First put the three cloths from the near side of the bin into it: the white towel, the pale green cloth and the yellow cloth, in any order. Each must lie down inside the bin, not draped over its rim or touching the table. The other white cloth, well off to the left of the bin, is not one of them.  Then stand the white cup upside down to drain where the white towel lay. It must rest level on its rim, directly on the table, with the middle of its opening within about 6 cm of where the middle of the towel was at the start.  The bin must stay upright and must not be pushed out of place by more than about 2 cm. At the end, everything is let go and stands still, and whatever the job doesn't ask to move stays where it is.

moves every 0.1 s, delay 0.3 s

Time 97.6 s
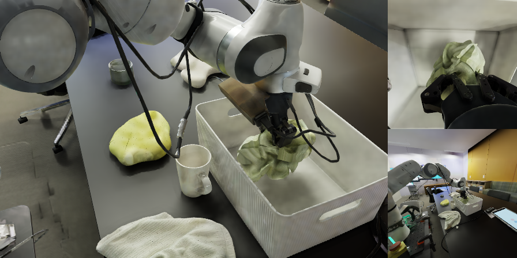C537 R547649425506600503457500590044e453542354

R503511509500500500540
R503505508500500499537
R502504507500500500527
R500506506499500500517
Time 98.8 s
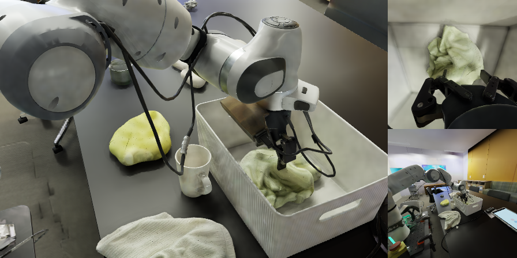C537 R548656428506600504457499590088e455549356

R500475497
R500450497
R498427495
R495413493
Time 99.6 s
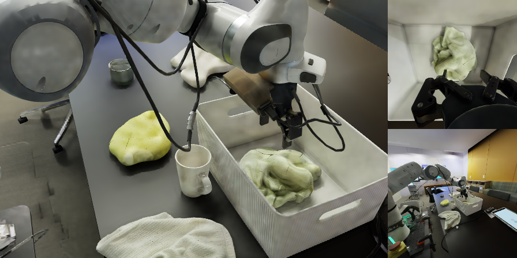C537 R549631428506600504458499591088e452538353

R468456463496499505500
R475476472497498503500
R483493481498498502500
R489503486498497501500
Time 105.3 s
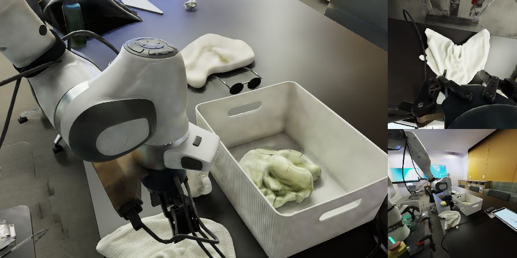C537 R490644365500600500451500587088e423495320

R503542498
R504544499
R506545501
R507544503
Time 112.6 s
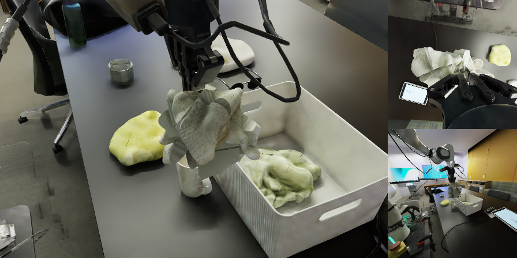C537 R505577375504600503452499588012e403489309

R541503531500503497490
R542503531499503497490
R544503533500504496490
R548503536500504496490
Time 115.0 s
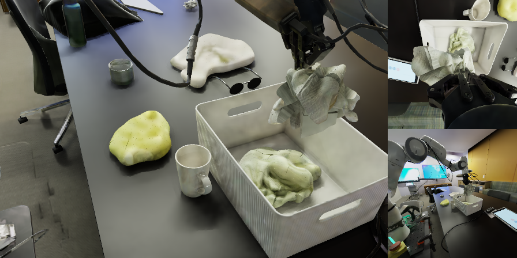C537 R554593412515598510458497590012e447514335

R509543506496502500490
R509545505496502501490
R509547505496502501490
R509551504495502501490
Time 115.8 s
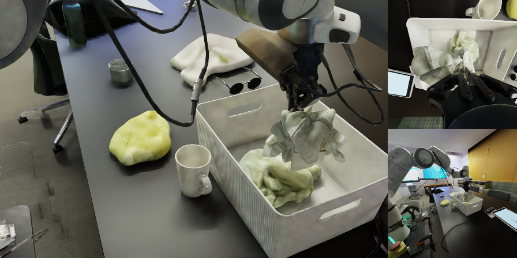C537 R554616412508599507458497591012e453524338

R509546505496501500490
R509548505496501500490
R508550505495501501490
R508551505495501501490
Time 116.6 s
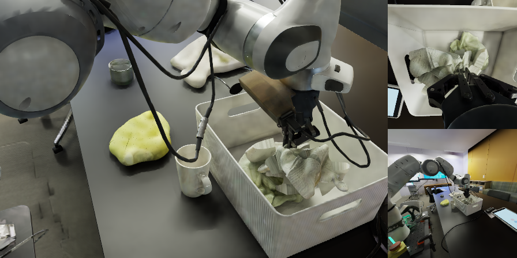C537 R554638413502600504459497591012e459536342

R505519504497500498540
R505514503497500498535
R504513502497500498525
R504514502497500498515
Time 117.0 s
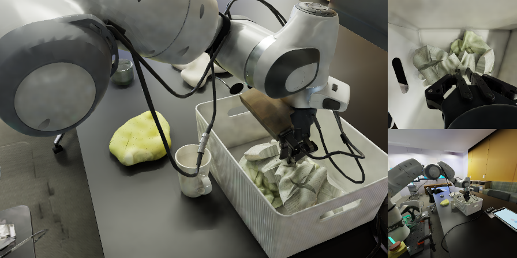C537 R555645413501600504459497591032e461541343

R503513502497500498506
R502510502
R502506501
R501503500
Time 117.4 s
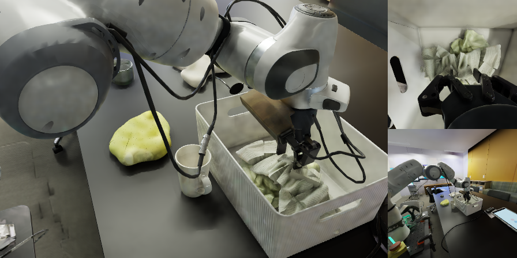C537 R555647413502600503458498591057e461543344

hold
hold
R499499498
R499499498
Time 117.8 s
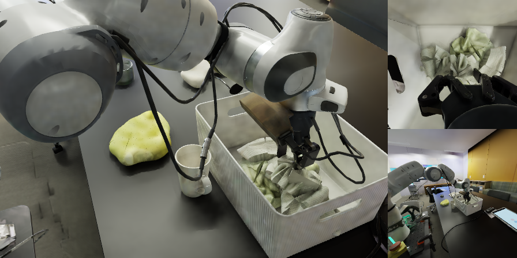C537 R556649414503600502459500591058e461545345

R499478498500500501516
R499457498500500501516
R494438500499500501528
R488424500499500502518
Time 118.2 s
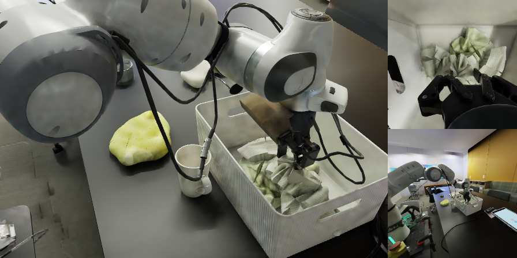C537 R557648414504600502459500591066e461544345

R477421505499500503515
R467423510499500504508
R458429514499499505500
R452434516499499505500
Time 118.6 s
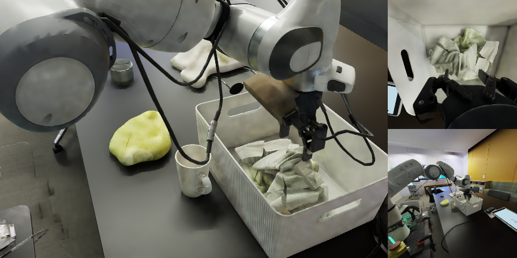C537 R557632415505600501459501591089e459539345

R461454510499500505500
R472472503499500504500
R481487497500500504500
R487495494500500503500
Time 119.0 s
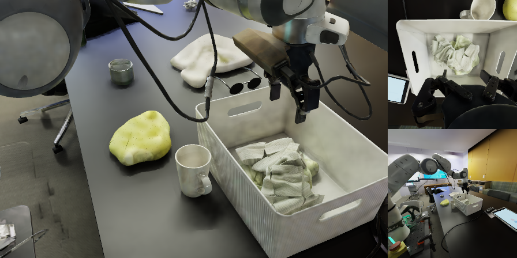C537 R548614421503600500459501591089e455531345

R488496494500500503500
R489494495501500503500
R490493496
R491492497
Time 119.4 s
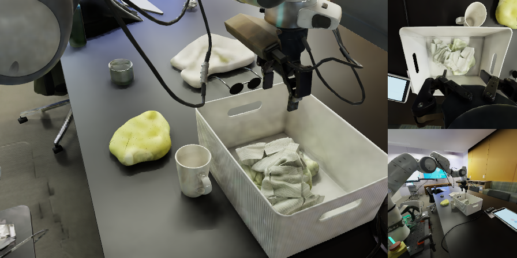C537 R546612421502600499459502591089e453529345

R493494498
R495497499
R498500500
R500502501
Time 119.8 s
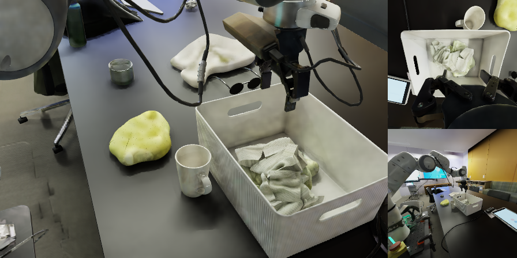C537 R544610420500600500460500592089e452527344

R502503501
R503502502
R503501502
R503501502
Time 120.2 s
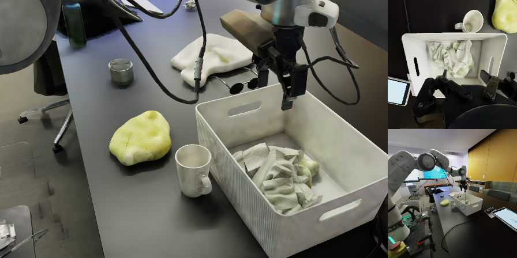C537 R543610420499600500460500592089e451526344

R503501502
R503501502
R503501502
R503501503
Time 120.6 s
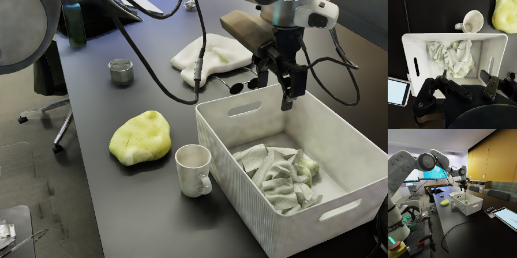C537 R543610420499600500460500592089e452526344

R503501503
R495503510502498501500e500502502
R474510530507494503500e497498503
R443518556513489507500e491492503
R407525577518484511500e485485503
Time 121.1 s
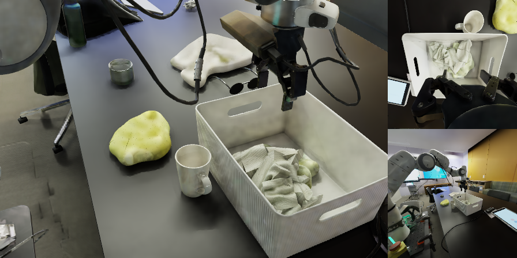C537 R543610420499600500459500591089e451526344

R374527585521481513500e478478502
R401519556514486509500e481478499
R389513546513487508500e476471496
R381508537514487507500e473467492
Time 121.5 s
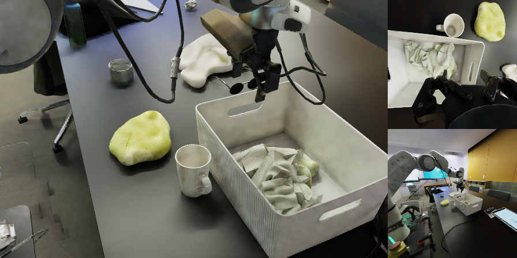C537 R522616444488598518448478582089e449525345

R370506531514487508500e471465490
R379506517511488506500e471466490
R411505500506492502500e476471489
R452503488502496499500e482477489
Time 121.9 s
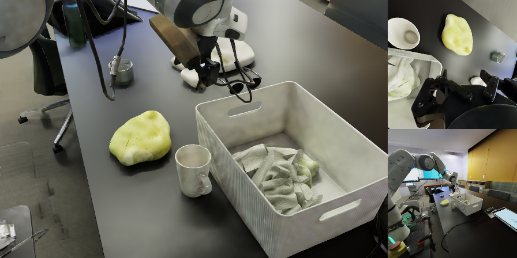C537 R483621466472590534440456567089e444520347

R482501483
R497499483
R501498485
R500498487
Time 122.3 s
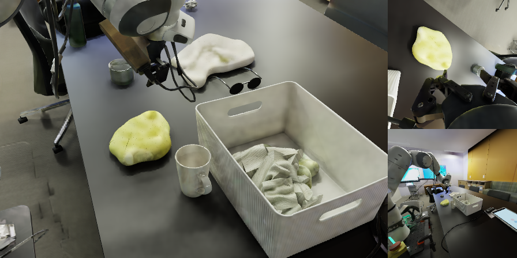C537 R466622469468588536437452561089e440516346

R498499489
R497498491
R498498494
R499499496
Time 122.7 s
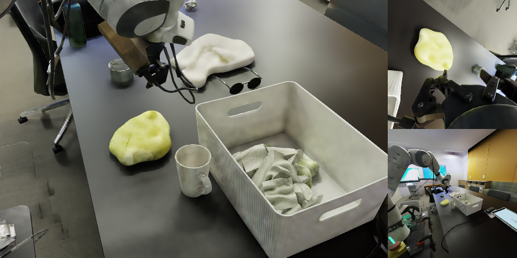C537 R466622467469588536437452561089e440515345

R501500498
R502501500
R502502501
R501502502
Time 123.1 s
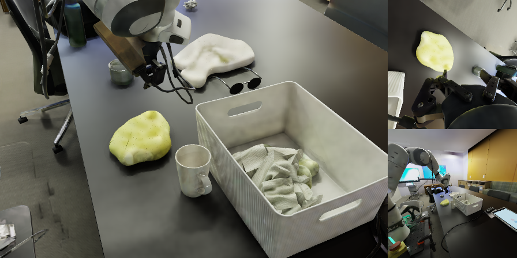C537 R465621465470588536437453562089e438513344

R500501503
R499501503
R499501503
R499501503
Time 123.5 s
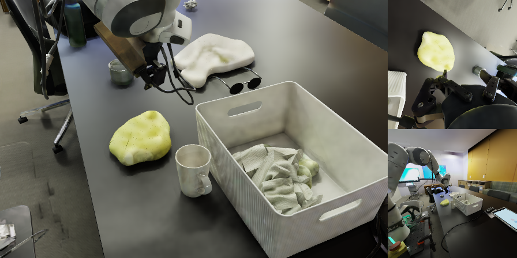C537 R465621465470589536437454562089e438513344

R500501503
R501501502
R501501502
R501501502
R501515500498500499500
R500530498496500497500
R500541497495500495500
R499549495493500494500
R499552493492500493500
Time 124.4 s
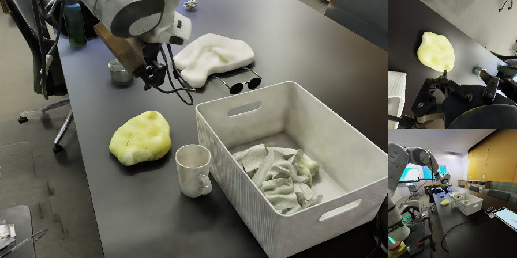C537 R465623464470589535436455562089e438514345

R500549493492501493500
R500549493492501493500
R501549493491501493500
R501546494492502493500
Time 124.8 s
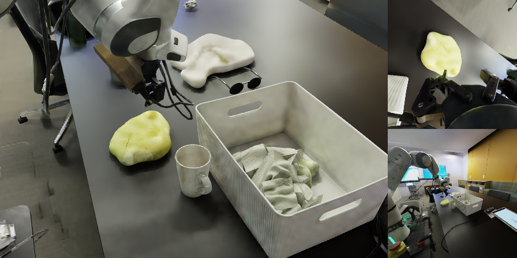C537 R465638463475592529433462564089e438518350

R502546497489502490500
R503546499486502487500
R503544502485501486500
R502542504485501486500
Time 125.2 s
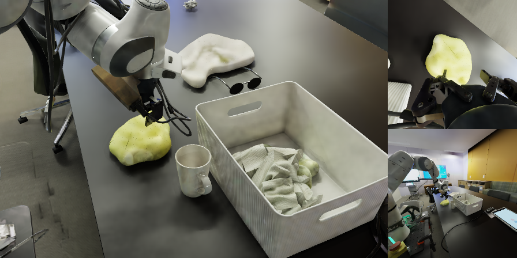C537 R464652460481596521431472567089e437524357

R502538504486501489500
R505535502488501490500
R507525501491502494500
R508516500494502496500
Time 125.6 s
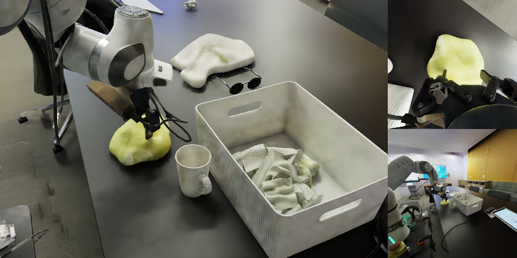C537 R463665460496600506428492569089e431531366

R507509499496502498460
R506505498496502499460
R505504496496502499460
R504506495496501499460
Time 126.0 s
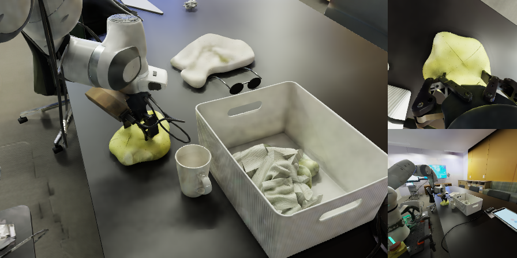C537 R464669461499600503428497570080e429535369

R503506495497501499460
R501506497498501500460
R500503499499501500460
R500499501500500501464
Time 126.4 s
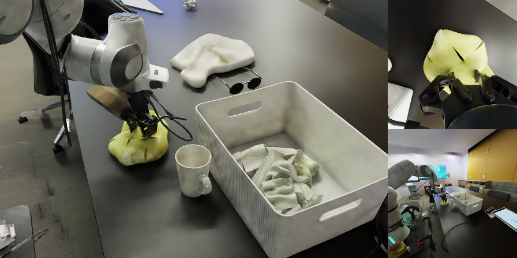C537 R465670460500600500429500570040e429536370

R499497501501500501464
R499498501501500501464
R498498501
R498498501
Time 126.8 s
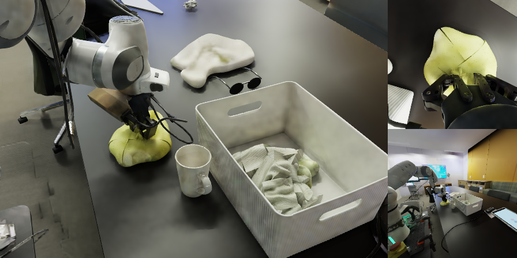C537 R466670460500600499429501571036e429537370

R498498501
R498499501
R498482501507499506490
R497464501513499511490
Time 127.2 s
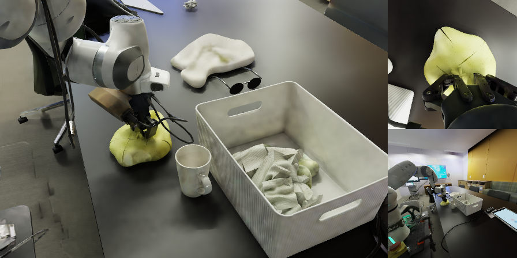C537 R466670460500600499430500571036e430536369

R498448500518499516490
R500437494520499517490
R499433490521499518490
R495434488521498517490
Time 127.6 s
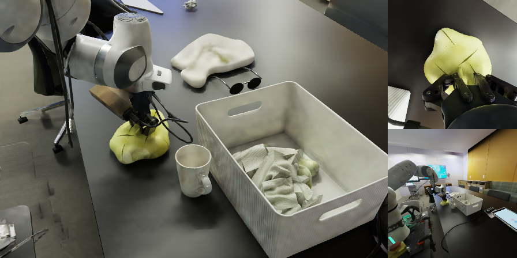C537 R465663464489599512431484571035e436532363

R493433487517498513490
R492432487513499509490
R493428486508499504490
R494424484503498502490
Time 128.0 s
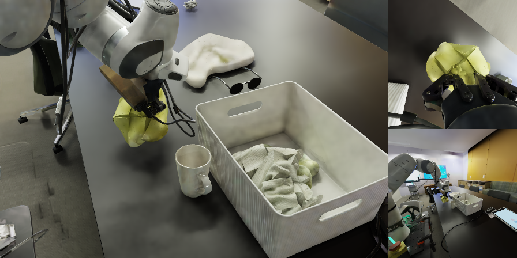C537 R467645464473591530436460565035e442524352

R501422480
R510422476
R518424473
R524426473
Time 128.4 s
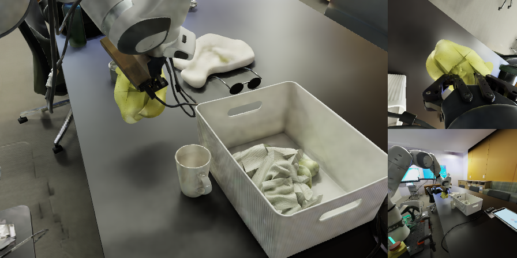C537 R468623464469588537437452562035e442515343

R517449480
R508471488
R499490494
R494500498
